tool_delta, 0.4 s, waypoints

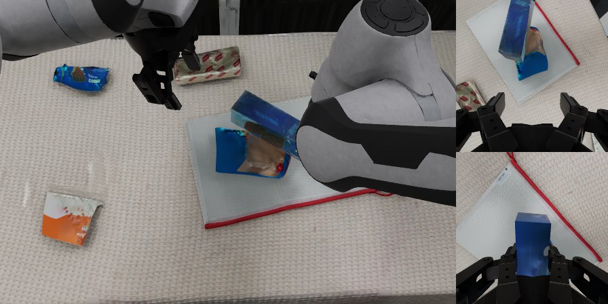R 145 685 329, -8 100 2, -51 -2 -86, 34. L -70 603 394, 29 95 -13, -36 -2 -93, 72. Camera 824, 0 91 41, 100 0 0

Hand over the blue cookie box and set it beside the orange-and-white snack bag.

R422539503499493479466 L499508500502499500499
